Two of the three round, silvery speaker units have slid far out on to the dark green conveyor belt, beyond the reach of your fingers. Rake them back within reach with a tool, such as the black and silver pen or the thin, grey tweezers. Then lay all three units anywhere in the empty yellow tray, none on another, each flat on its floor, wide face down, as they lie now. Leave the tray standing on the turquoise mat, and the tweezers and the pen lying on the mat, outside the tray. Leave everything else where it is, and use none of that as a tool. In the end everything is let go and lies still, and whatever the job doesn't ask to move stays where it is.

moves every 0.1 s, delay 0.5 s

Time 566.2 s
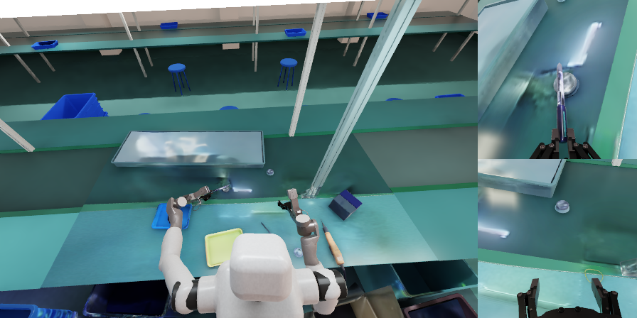C549 R564766399487556582598496518070e584762273 L448789428563554556539541417011e415742310

L514505465493498493490
L514506465493498493490
L515505464493498492490
L513505466493498493490
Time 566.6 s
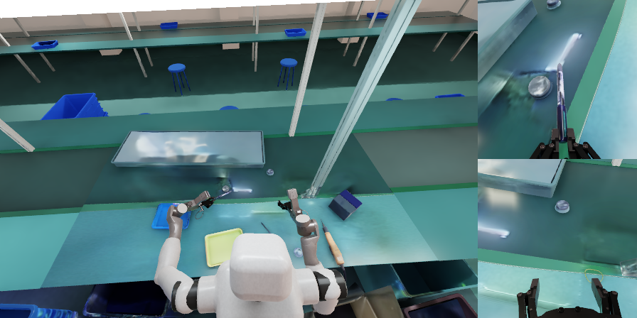C549 R564766399487556582598496518070e584762273 L453790415566553553545528415011e412747298

L508504479496499497490
L506508485497500498490
L506511486497499497490
L506513485497499497490
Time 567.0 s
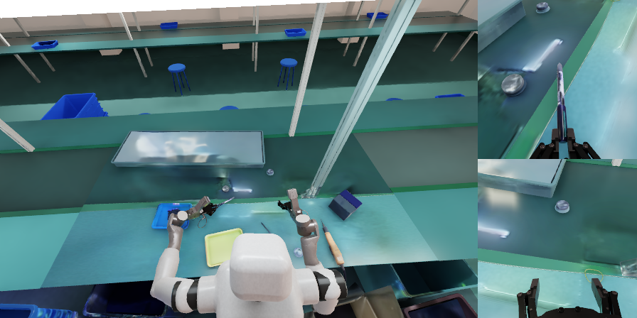C549 R564766399487556582598496518070e584762273 L459792401570551549550514414011e411750287

L506511488497499497490
L504509494
L502509498
L501510499
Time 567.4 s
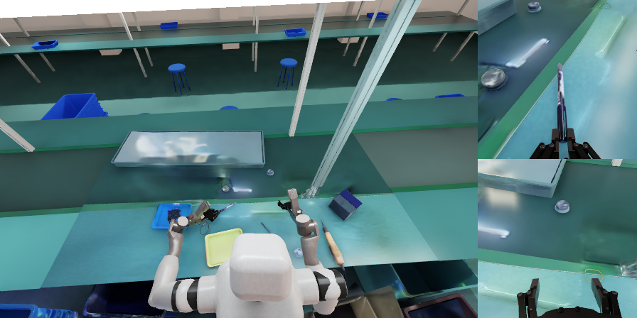C549 R564766399487556582598496518070e584762273 L461793394572550547552506415011e410751280

L502509499
L502508499
L502508499
L502506500
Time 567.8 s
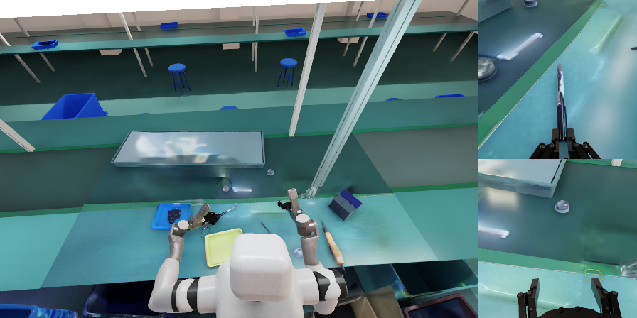C549 R564766399487556582598496518070e584762273 L463798389573549547553501415011e411752277

L502503500500500500518
L502501500501500500518
L502501499500501500515
L502501499
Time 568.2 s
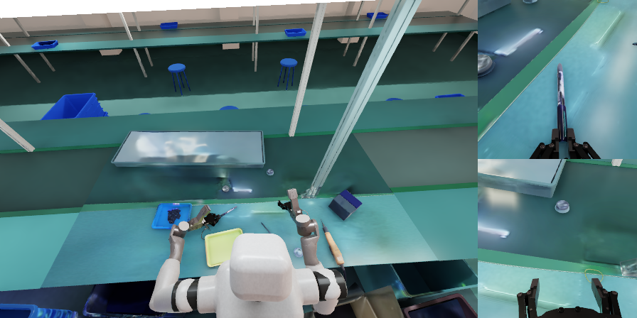C549 R564766399487556582598496518070e584762273 L462801389573550546553501415011e412752277

hold
hold
hold
hold
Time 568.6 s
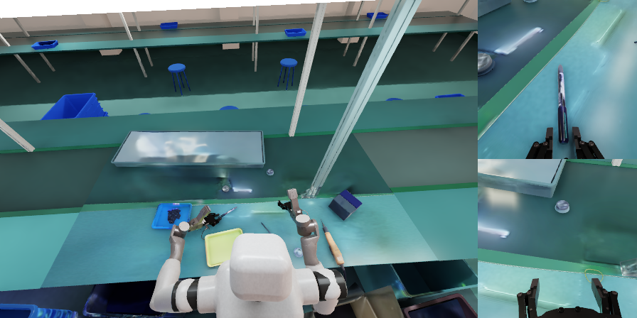C549 R564766399487556582598496518070e584762273 L462802389573549547553502415026e412753277

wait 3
L500488500
L500475500
L499468508500496501500
L499471515498492502500
L502482525496488503540
L504492535494485503540
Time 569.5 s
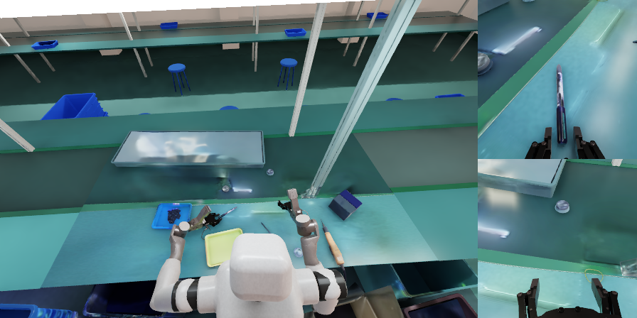C549 R564766399487556582598496518070e584762273 L463802389574550546552501415028e412753277

L506496522497491501529
L505497523497491502510
L502503530494486504500
L506498523497491501500
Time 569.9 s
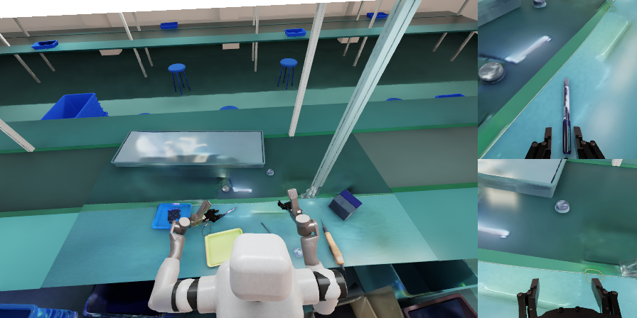C549 R564766399487556582598496518070e584762273 L463792394568553550560499420035e411752278

L506499524496490501500
L501504531493485503500
L507498524496491502500
L506499524496490502500
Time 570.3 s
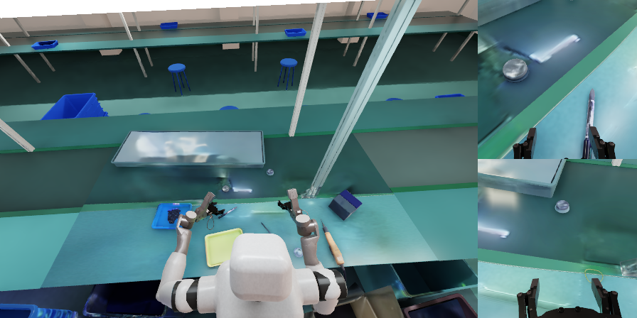C549 R564766399487556582598496518070e584762273 L463792403558559556571497430069e416754283

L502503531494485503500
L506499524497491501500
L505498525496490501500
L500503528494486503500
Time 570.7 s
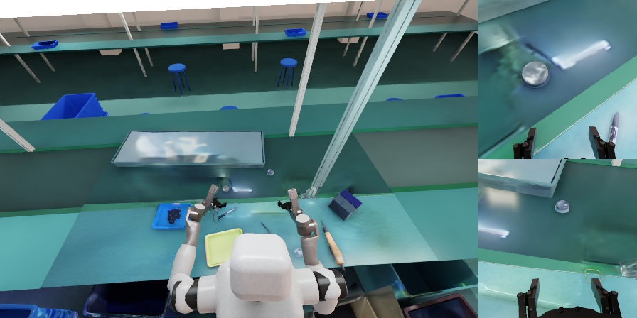C549 R564766399487556582598496518070e584762273 L465793414544566561583495445069e425756293

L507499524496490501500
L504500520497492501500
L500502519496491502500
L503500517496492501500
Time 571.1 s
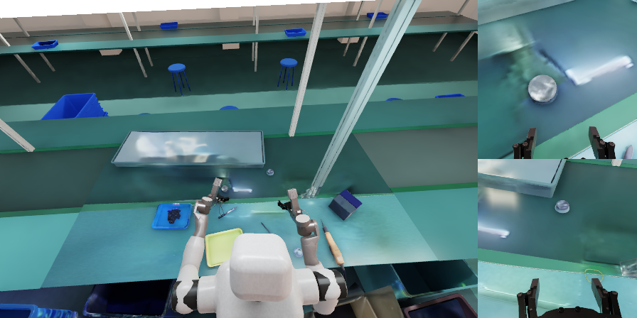C549 R564766399487556582598496518070e584762273 L467794425530572562592496460069e437756304

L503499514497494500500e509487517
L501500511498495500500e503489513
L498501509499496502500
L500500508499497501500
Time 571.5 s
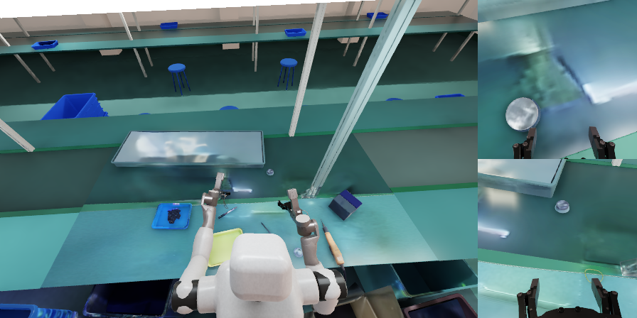C549 R564766399487556582598496518070e584762273 L468795434518577561597498475069e448752313

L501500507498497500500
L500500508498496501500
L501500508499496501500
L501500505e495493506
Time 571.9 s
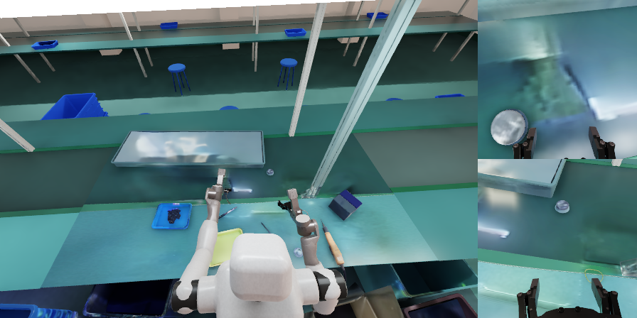C549 R564766399487556582598496518070e584762273 L469795439512579560599498483069e453747319

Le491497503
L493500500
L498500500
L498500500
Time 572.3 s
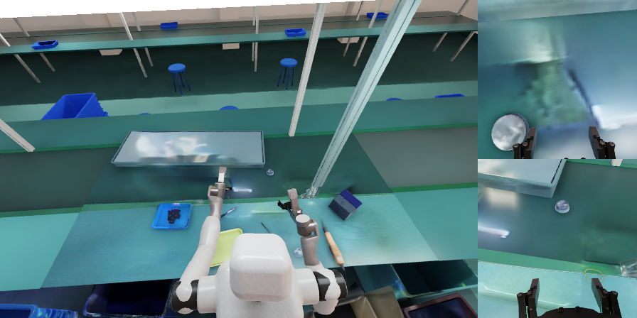C549 R564766399487556582598496518070e584762273 L469795442507581558599500488069e456743323

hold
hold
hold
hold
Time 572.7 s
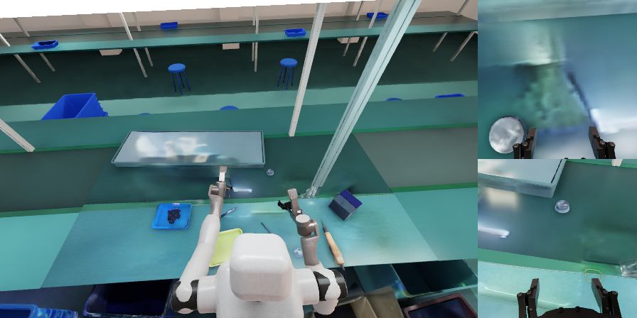C549 R564766399487556582598496518070e584762273 L469795443506581558599500489069e455742325

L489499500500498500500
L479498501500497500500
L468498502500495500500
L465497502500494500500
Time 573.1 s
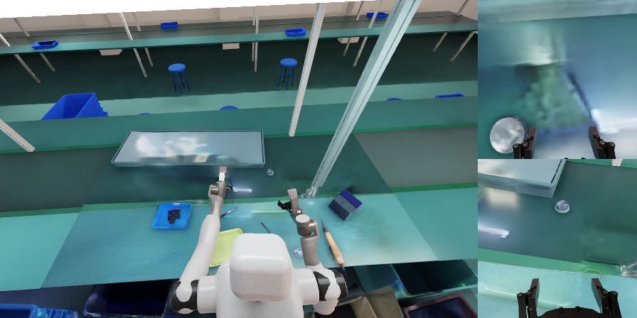C549 R564766399487556582598496518070e584762273 L469795443506581558599500490069e455742325

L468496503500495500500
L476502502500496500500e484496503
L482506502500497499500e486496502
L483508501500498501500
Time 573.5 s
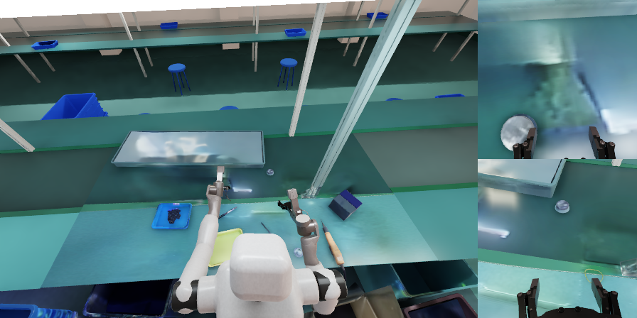C549 R564766399487556582598496518070e584762273 L464795443505581558600500492069e453742325

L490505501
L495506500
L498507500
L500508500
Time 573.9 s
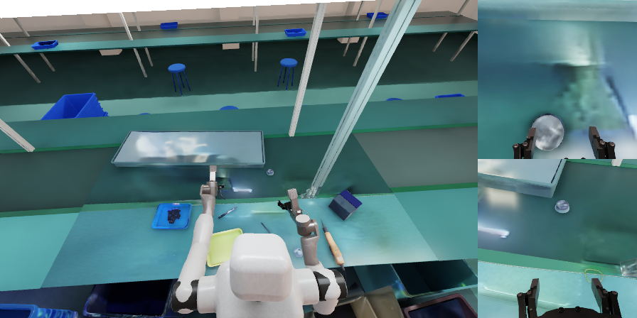C549 R564766399487556582598496518070e584762273 L453796445501581559600499499069e448741326

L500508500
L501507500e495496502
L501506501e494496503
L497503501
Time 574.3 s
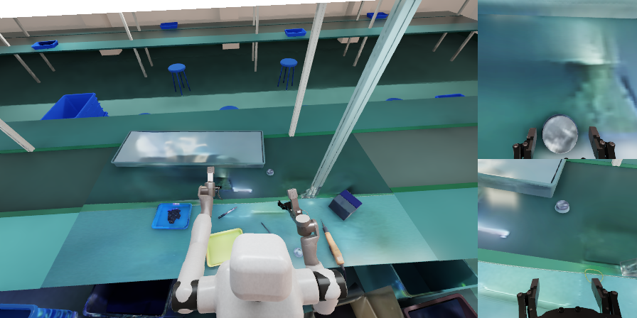C549 R564766399487556582598496518070e584762273 L449798445500581559600499501069e446741326

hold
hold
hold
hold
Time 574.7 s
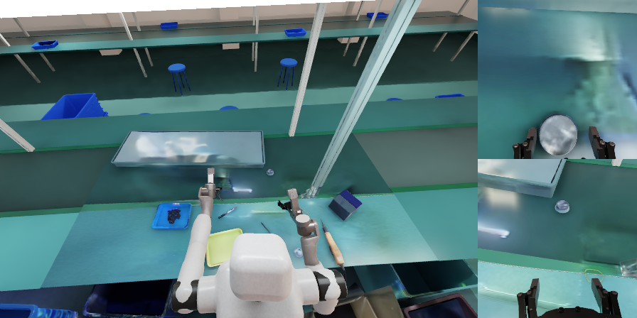C549 R564766399487556582598496518070e584762273 L450801445501581559600498501069e446741326

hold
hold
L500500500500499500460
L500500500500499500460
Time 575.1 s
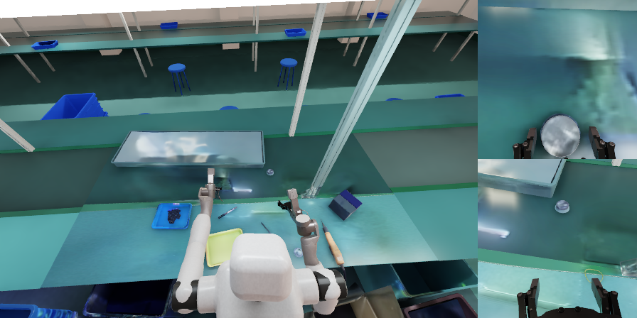C549 R564766399487556582598496518070e584762273 L449802445500581559600499500069e445740326

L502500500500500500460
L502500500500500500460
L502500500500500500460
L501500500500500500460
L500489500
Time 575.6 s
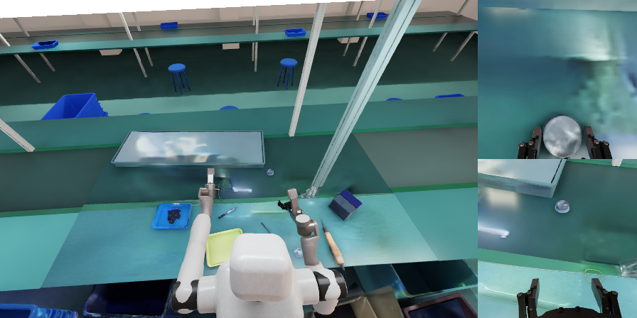C549 R564766399487556582598496518070e584762273 L449802445499581559600500501053e445740326

L499477500
L503469493500502500490
L505469485500503500490
L509482476501504500490
